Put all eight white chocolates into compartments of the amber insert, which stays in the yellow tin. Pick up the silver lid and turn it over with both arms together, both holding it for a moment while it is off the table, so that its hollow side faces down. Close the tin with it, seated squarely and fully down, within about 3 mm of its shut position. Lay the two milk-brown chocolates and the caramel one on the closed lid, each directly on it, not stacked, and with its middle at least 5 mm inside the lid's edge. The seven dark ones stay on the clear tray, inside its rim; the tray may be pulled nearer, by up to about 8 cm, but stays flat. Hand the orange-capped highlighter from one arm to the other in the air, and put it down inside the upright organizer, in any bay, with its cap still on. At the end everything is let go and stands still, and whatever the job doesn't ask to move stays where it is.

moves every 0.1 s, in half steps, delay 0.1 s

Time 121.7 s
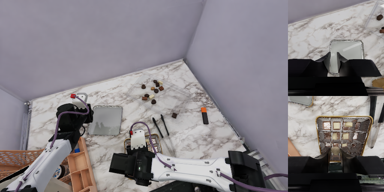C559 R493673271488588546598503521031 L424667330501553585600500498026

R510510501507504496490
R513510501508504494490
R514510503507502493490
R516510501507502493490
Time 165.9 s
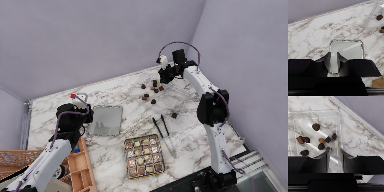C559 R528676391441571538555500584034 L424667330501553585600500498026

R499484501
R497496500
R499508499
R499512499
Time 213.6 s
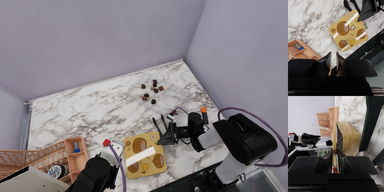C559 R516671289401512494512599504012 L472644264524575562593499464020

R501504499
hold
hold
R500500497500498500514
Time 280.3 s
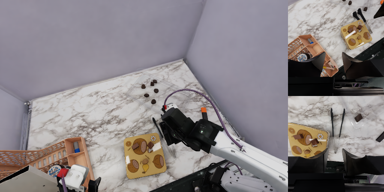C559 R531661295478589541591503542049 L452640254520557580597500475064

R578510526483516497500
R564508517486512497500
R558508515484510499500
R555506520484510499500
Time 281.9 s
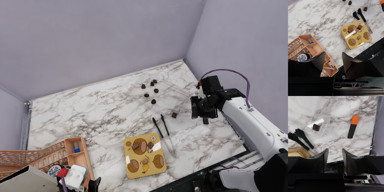C559 R570665321499596529600500501049 L452640254520557580597500475064

R557516533489512503500
R551518530490510504500
R549518530490508504500
R534514516493506504500
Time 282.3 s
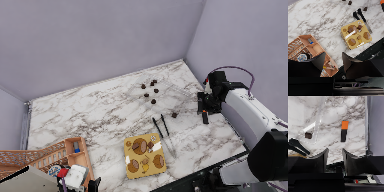C559 R580668328503597525600499493049 L452640254520557580597500475064

R526512514494504506500
R521508512497502506500
R521510515499504507500
R520510514499504507500
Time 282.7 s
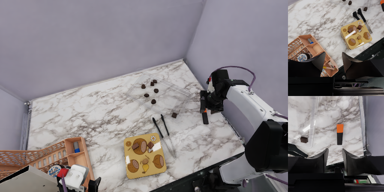C559 R584670330504597522599498490049 L452640254520557580597500475064

R516508512499502507500
R513506515500502506500
R513504515500502506500
R512506514500502506500
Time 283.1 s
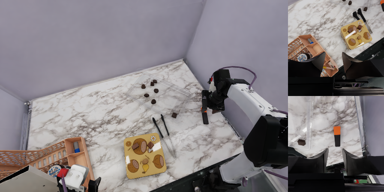C559 R587672332505598520599498488049 L452640254520557580597500475064

R513504513500502506500
R509502508502502507500
R506500506502502507500
R501498504502500507500
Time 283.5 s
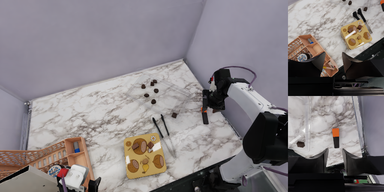C559 R589673333505598520599497487049 L452640254520557580597500475064

R500498503502500507500
R500498503502500507500
R500498503502500507500
hold
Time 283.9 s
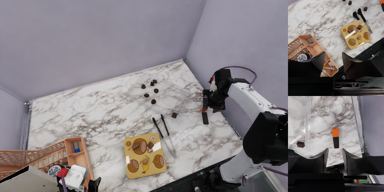C559 R589673333505598520599498487049 L452640254520557580597500475064

hold
hold
hold
hold
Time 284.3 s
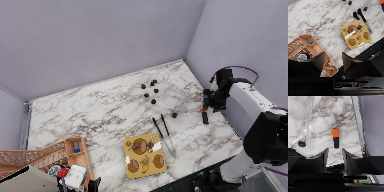C559 R589673334502598521599501487049 L452640254520557580597500475064

hold
hold
R503520500499496499491
R504540501499492499491
R507556501499490499493
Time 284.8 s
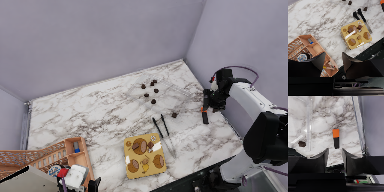C559 R589673334502598521599501488044 L452640254520557580597500475064

R508564497497490500500
R506552491497494500500
R503544494
R500538494500496500500
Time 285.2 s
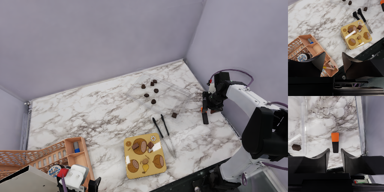C559 R590680335501598521600500492041 L452640254520557580597500475064

R498534493
R498534490
R498532487
R498530487
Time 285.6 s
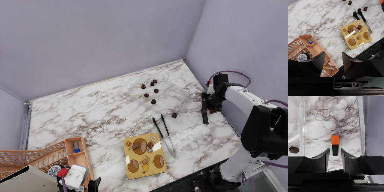C559 R591684336501598522600500493041 L452640254520557580597500475064

R498530484
R498532484
R498530484
R498528484
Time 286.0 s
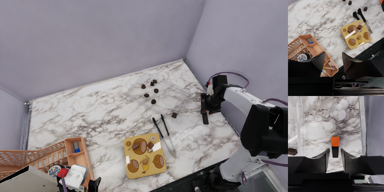C559 R591686336501597522600500493041 L452640254520557580597500475064

R498522484
R498518484
R498516484
R498514484
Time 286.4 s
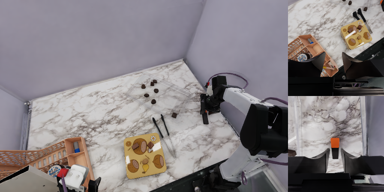C559 R591687336501597522600500493041 L452640254520557580597500475064

R498512484
R498508490
R500504494
hold
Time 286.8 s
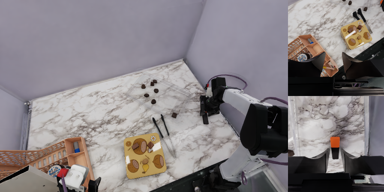C559 R590689334501598521600500493041 L452640254520557580597500475064

hold
hold
hold
R500498500500500500460
R500498500500500500460
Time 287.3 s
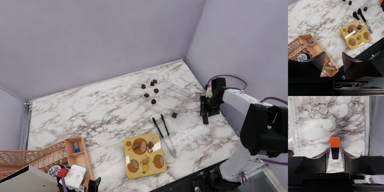C559 R590689334501598520600500493034 L452640254520557580597500475064

R500500500500500500474
R500500500500500500474
R500498500500500500474
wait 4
R496472499 L510504510506502503500
R489444497 L522506521513506504500
R474420492501502501490 L532508531517510505500
R460396495506502503490 L534512536520510505500
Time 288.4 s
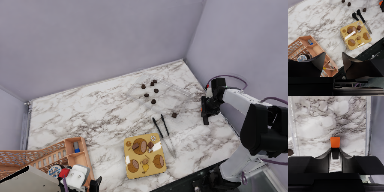C559 R590688333501598518600501493027 L453640255522555580596501473064

R465406499509504503490 L522506532517506505500
R448408497509504503490 L519500532518504507500
R436418488507508504490 L519498532518506507500
R430426483504510504490 L522502529518506507500
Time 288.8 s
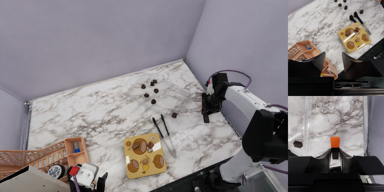C559 R586679332500598519600502493027 L458641259524551583595504469064

R423420481506510506490 L522504529518506507500
R421416484510514507490 L522504529518506507500
R418416481509514508490 L523502531518506507500
R436432485509514506490 L516500524514504505500
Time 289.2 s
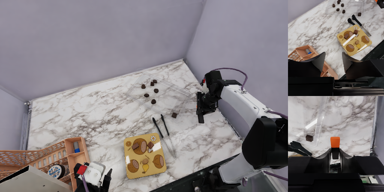C559 R575672329497598519600504491027 L461643262527546585594508466064

R436432485507514507490 L516500524514504505500
R433434483507516507490 L516498524517506505500
R419428480509516508490 L522504527517508505500
R435434484510512507490 L517506520514506505500
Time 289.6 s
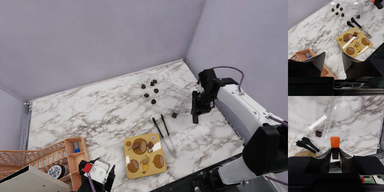C559 R565666326495598519599507488027 L464643266528542586593512464064

R433436483510514507490 L519502521514506505500
R432440481509518508490 L522498521517506505500
R418440479509518508490 L523502525517506505500
R406442476511518511490 L524506527517508505500
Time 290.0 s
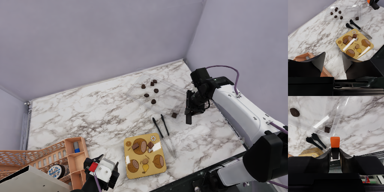C559 R555661324493598520598510484027 L467644268530538587591516462064

R406444476511520511490 L524504527518508507500
R411448474513524513490 L524500527520508505500
R439454485511522508490 L521496518516506504500
R438458487511522511490 L519494518517506503500
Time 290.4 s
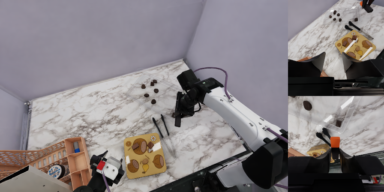C559 R541658319489597521597515481027 L470645272533534588589520459064

R432460490513522513490 L520496519517506503500
R415460484514522514490 L523500522518508504500
R426460490514518511490 L520504517514506505500
R425458494517520514490 L521500515516508504500
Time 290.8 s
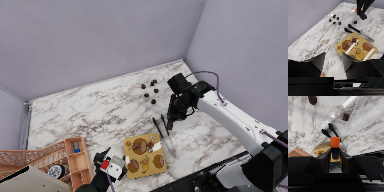C559 R531657314487597521595518475027 L472646275535530589588524458064

R422458500517524514490 L523496517517508503500
R409462496517524517490 L526498519518508504500
R422464497516518515490 L523500514513508504500
R421470498514520514490 L524500512516508504500
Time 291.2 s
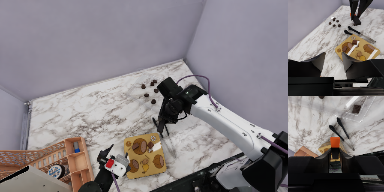C559 R520655311484596525593523470027 L475646277536526590586528457064

R421474501513524513490 L524496515517510503500
R411474497514524514490 L526498517517510503500
R421478498512518514490 L521502512513508504500
R432480501510518513490 L521496510514508503500
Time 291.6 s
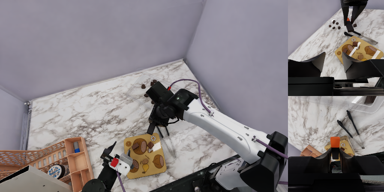C559 R509654308481594528590528466027 L477647280538522590585532457064

R442478508511520511490 L521494507514510503500
R442478508511518511490 L521498504511510503500
R445478502510514510490 L520502503509510503500
R453480505510512510490 L518502501507508501500
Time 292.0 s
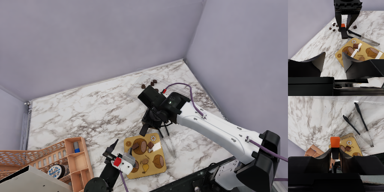C559 R502654306480593530587531461027 L479647282539518590583535457064

R461480509511512508490 L517502500507508501500
R465480508510512507490 L516504498507508501500
R465480508510510507490 L514502497507508501500
R465480508510510507490 L514504497506508503500
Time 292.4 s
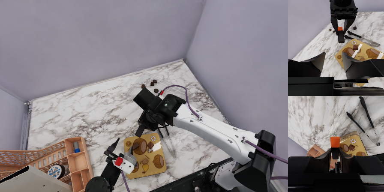C559 R498653305479593531585533459027 L480646283540516590583536457064

R466480506510508507490 L514504497504506501500
R472480509510508507490 L513504496504506501500
R476480510511506505490 L511504494503506500500
R480480512510506504490 L511504494503506500500
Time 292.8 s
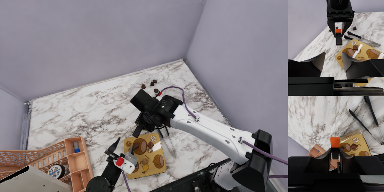C559 R495653304478592531584534458027 L481647284541515590582537457064

R483480512510506504490 L510506493
R482480510510504504490 L510506493
R485482510509504503490 L507506493
R486484509507504504490 L507504496
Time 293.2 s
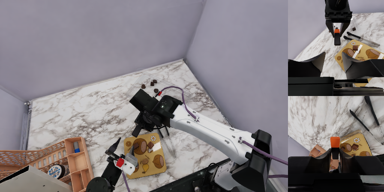C559 R495652305478592533583535457027 L481647283542514590582537456064

R490490507506504503490 L503502497
R497498506 L501500499
hold
hold
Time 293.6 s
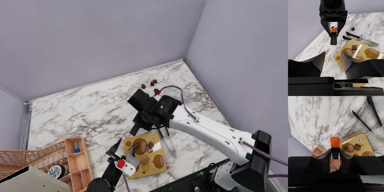C559 R493651306477590536582538457027 L482647283543514589581537455064

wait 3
L504502515
L509502531
L518504545
L522492555
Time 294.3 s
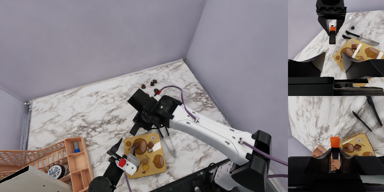C559 R493651306477590537582538457027 L483651284544517588580537453064

L524470559510498496500
L519460558513498493500
L512460551511498494500
L508464544511498494500
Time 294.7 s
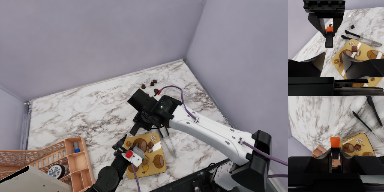C559 R493651306477590537582538457027 L487653289544519588579538452064

L506466540510498496500
L508468538510498496500
L506470534507496496500
L503470534508496494500
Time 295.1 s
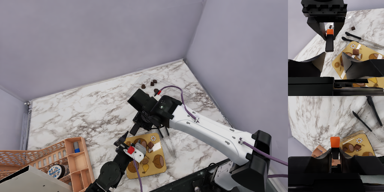C559 R493651306477590537582538457027 L488653293545518588579538452064

L503470534507496496500
L503472534507496496500
L500472531507496496500
L499472527507496496500
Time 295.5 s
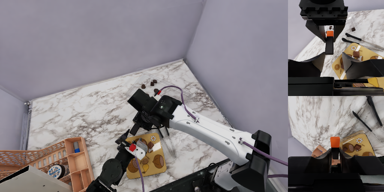C559 R493651306477590537582538457027 L489653295545517588579538452064

L498472523507496496500
L496472521507496496500
L496470521507496496500
L496470521507496496500
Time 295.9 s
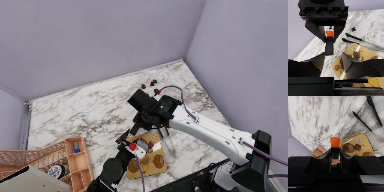C559 R493651306477590537582538457027 L489653295545517588579538452064

L497474520507498496500
L497486511
L499498504
hold
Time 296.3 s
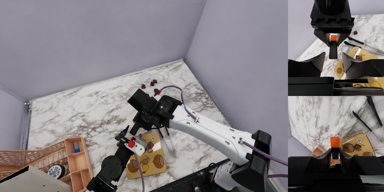C559 R493651306477590537582538457027 L489649298543513589581538455064

hold
hold
L501502499500500500460
L501502499500500500460
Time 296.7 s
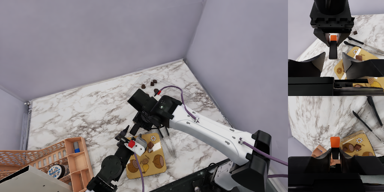C559 R493651306477590536582538457027 L489649298544513589581538455059

L500502497499500501460
L501502499499500501472
L501502499497500500473
L501502499497500500473
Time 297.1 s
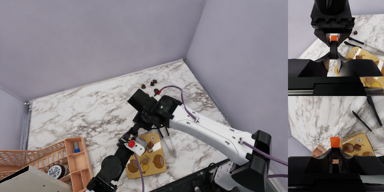C559 R493651306477590536582538457027 L489649298544513589581538455028

hold
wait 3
R500500500500500500518
R500500500500500500518
R499500499500500500517
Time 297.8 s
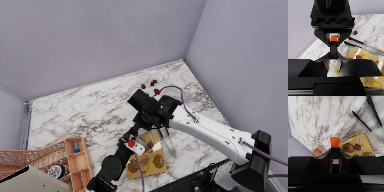C559 R493651306477590536582538457035 L489649298544514589581538455028

L499496499
L500490500
L500490500
L500488500
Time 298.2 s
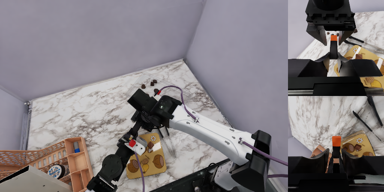C559 R493651306477590537582538457044 L489651298543516589580538454028

R507480490 L500490500
R512460481 L500490500
R524446478500496497500 L500490500
R531430480504494496500 L500490500
R548430488511488491500 L480486486492500509490
R565432496518482487500 L461482471479500519490
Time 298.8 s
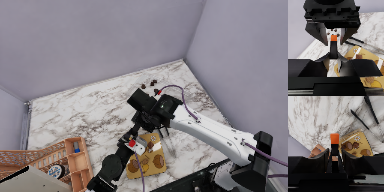C559 R494648304479591535583535457044 L489650298543515589580538454028

R582442504525476480500 L444480457469500529490
R594450516531470474500 L433488452460502536490
R604464520533468468500 L428514447451502545490
R612478525533468463500 L430546440440504550490
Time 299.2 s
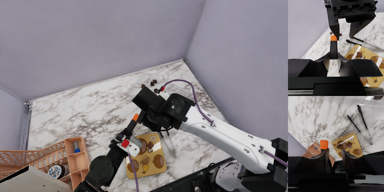C559 R502642303480589540590533471044 L482638294541522588579540453028

R612480528535466461500 L428560433436504552490
R607478531536466463500 L425558428436504552490
R602474532538464464500 L421550423437504550490
R598472534539464465500 L420542422440504550490
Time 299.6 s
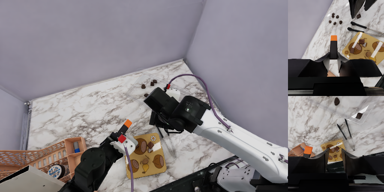C559 R516642305488587548597520489044 L473637288535547581572543445028

R595470537539464465500 L418540421439506549490
R594468538541466467500 L417542419440506548490
R570470534532476475500 L417544419439506549490
R544474526524484484500 L418550418437506548490
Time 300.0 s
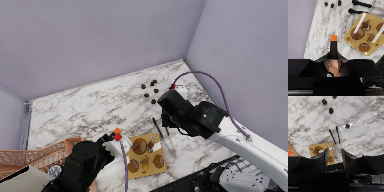C559 R528641307491582557600506508044 L463636281525567571564544437028

R523476522517492491500 L418552418436506549490
R514484517511498494500 L415550418436504549490
R516486515510500496500 L411542416437504550490
R514486514510502498500 L411536416439504549490
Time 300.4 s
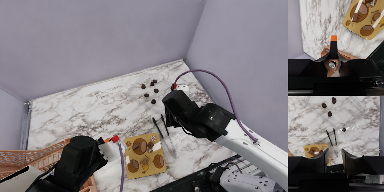C559 R531640309490579560599501514044 L455638274513583554556539427028

R513486513508502500500 L410532415440504548490
R510488507506502500500 L411530414440504548490
R504490504 L414530414441504543490
R501494501 L419532414444504538490
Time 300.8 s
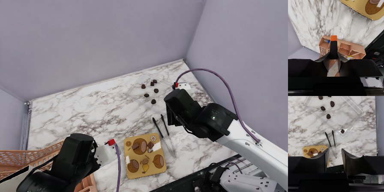C559 R533638310492577563599499514044 L445640266498593537550533420028

L428534416448504528490
L438536423454504519490
L448538427458506515490
L462536436463506512490
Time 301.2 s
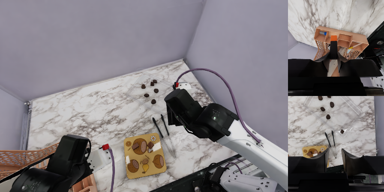C559 R533638311492577563599499514044 L437642260489596525548527416028

L471536435465508508490
L475532440469506506490
L475532440469506503490
L476532441469504503490
